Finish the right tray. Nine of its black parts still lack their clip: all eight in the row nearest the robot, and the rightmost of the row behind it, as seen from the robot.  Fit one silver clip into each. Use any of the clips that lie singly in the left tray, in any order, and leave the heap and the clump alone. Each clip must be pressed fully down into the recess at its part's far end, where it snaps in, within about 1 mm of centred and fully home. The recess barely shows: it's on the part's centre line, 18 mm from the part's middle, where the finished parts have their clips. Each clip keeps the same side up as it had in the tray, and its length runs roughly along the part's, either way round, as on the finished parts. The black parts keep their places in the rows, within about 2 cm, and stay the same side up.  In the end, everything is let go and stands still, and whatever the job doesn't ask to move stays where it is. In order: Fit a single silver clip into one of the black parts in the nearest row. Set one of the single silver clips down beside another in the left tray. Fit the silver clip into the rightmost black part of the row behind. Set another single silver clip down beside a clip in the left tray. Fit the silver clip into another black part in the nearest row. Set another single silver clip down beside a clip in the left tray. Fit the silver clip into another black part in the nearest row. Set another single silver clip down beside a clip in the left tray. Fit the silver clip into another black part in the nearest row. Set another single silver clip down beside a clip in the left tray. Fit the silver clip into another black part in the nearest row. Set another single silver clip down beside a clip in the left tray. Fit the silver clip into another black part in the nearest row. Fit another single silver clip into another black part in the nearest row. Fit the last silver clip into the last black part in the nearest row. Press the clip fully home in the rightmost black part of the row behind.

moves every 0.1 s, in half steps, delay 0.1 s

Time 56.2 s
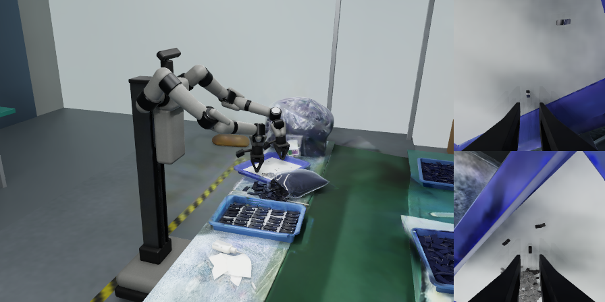C520 R541705727500600499500501600017e481619679 L579705771512599504478499597018e502622799

hold
R498504501
R496506499
R497510499
R499512498
R500510500
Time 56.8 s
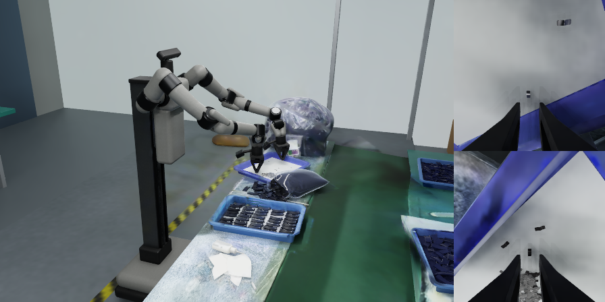C520 R541706727500600499500501600017e481620680 L579705771512599503478499597018e502622799

R499508503
R501506504
R501506502
R501504502
